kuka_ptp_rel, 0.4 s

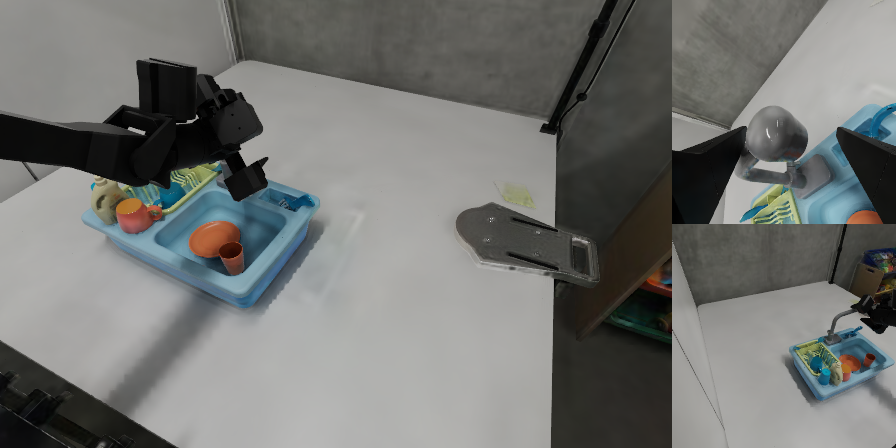R joints -1 130 90 17 -1 50, 636 -13 249, 92 -1 -40, -31 -64 -70, 85. Camera 206 -359 576, 65 28 -71, 40 -91 1

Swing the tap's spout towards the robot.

PTP_REL {A1 -0.03, A2 -2.07, A3 -1.37, A4 0.02, A5 -0.62, A6 -4.16}
GRIP(86.0)
